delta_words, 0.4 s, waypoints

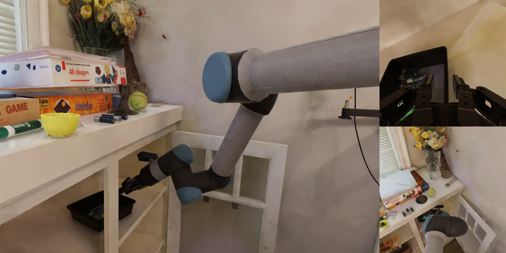R -218 416 862, -76 62 21, 49 33 80, 30. Camera 103, 1 18 98, 100 -6 0

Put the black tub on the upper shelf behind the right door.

R right 3 up 10 away 3 tipaway 0
